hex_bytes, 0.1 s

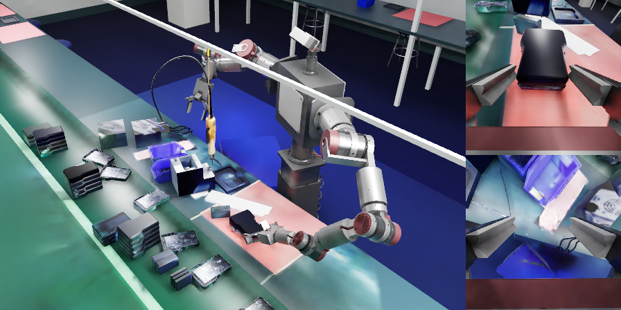R -195 1123 1990, -30 94 -13, -84 -20 50, 82. L 85 1283 1319, -41 57 71, 85 -4 53, 82. Camera 1320, 0 56 83, 100 0 0

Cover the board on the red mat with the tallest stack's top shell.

80080080080080080002680E8007FA80080080080B
